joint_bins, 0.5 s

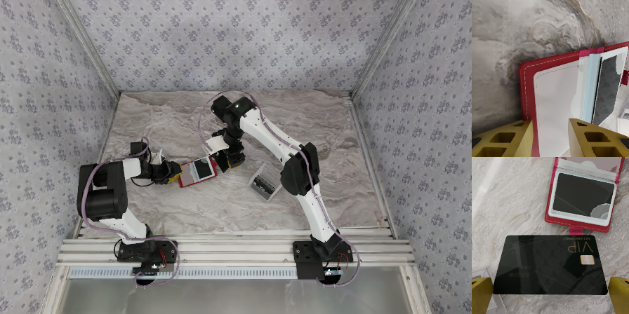R joints 42 130 129 -83 -15 -78, 314 37 139, -10 26 -96, 86 51 5, 84. L joints 6 95 39 -18 44 -20, 294 225 21, 28 -66 -70, 24 -66 71, 23. Camera -167 -1 955, 50 0 -87, 0 -100 0

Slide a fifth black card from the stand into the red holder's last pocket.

134 163 169 134 118 156 224 128 129 129 126 128 128 62
